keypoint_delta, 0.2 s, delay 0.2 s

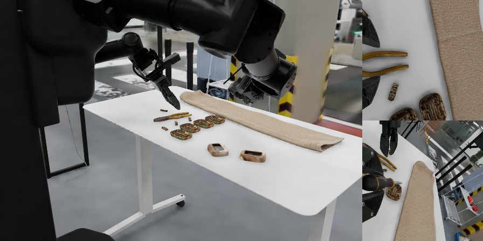R 195 325 1144, -15 40 90, 79 59 -13, 26. L -22 456 1405, 48 86 19, 39 -2 -92, 48. Camera 500, 0 35 94, 100 0 0

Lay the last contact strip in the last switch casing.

R500500500520516497479485504 L480497516496504529458506516
